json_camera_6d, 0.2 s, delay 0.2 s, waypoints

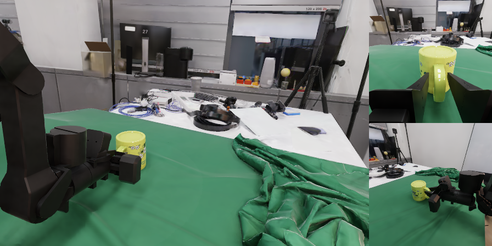R -174 83 560, 24 -16 96, 97 14 -22, 31. Camera 352, 6 -94 -34
{"arm": {"position": [-0.174, 0.083, 0.560], "rotation": [0.096, -0.977, -0.188, 0.965, 0.137, -0.223], "gripper": 0.031}}

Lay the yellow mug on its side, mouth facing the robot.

{"arm": {"position": [-0.173, 0.079, 0.560], "rotation": [0.097, -0.977, -0.188, 0.968, 0.137, -0.212], "gripper": 0.000}}
